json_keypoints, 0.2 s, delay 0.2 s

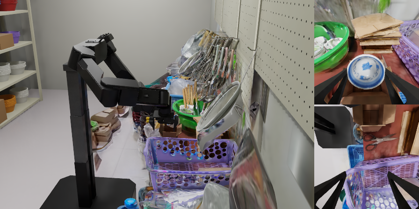R 450 -306 188, 0 17 -99, 100 0 0, 99. L 479 -101 155, 87 0 -50, -1 -100 -2, 82. Camera 579 -1761 853, -11 93 -34, 99 11 0
{"right": {"points": [450.0, -326.1, 306.0, 390.5, -306.1, 187.6, 509.7, -305.7, 187.8]}, "left": {"points": [374.6, -101.4, 214.6, 478.4, -152.2, 154.1, 478.9, -49.8, 155.6]}}

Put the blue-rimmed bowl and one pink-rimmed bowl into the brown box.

{"right": {"points": [450.2, -326.2, 305.8, 390.4, -306.2, 187.4, 510.2, -305.9, 187.6]}, "left": {"points": [371.6, -101.9, 196.8, 475.8, -147.5, 135.6, 474.0, -52.0, 136.1]}}
